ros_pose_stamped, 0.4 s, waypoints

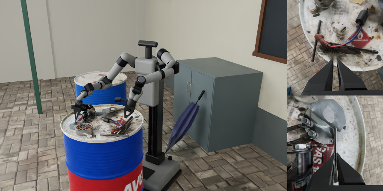R 648 -234 19, 47 17 -87, 65 -73 21, 6. L 579 181 116, 16 -33 -93, -89 -46 1, 9. Base. Camera 1789 1138 824, -78 -53 -34, -56 83 0
right_pose: {position: {x: 0.6480, y: -0.2337, z: 0.0191}, orientation: {x: 0.893, y: 0.369, z: 0.259, w: 0.011}}
right_gripper: {position: 0.0055}
left_pose: {position: {x: 0.5791, y: 0.1814, z: 0.1158}, orientation: {x: 0.840, y: -0.510, z: 0.158, w: 0.102}}
left_gripper: {position: 0.0094}
base: {forward: 0.0000, left: 0.0000, turn_left: 0.000}

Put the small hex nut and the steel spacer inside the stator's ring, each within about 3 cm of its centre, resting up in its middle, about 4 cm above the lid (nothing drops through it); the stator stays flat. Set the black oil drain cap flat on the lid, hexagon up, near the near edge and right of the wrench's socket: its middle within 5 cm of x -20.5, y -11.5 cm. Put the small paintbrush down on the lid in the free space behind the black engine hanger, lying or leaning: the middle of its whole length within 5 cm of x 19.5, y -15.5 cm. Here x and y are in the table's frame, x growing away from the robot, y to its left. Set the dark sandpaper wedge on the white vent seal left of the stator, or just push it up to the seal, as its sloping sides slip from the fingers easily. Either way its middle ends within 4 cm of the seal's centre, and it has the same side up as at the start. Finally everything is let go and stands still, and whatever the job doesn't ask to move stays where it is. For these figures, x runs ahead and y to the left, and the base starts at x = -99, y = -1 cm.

right_pose: {position: {x: 0.6449, y: -0.2767, z: 0.0253}, orientation: {x: 0.906, y: 0.331, z: 0.258, w: 0.047}}
right_gripper: {position: 0.0000}
left_pose: {position: {x: 0.5792, y: 0.1816, z: 0.1157}, orientation: {x: 0.840, y: -0.509, z: 0.158, w: 0.102}}
left_gripper: {position: 0.0093}
base: {forward: 0.0000, left: 0.0000, turn_left: 0.001}
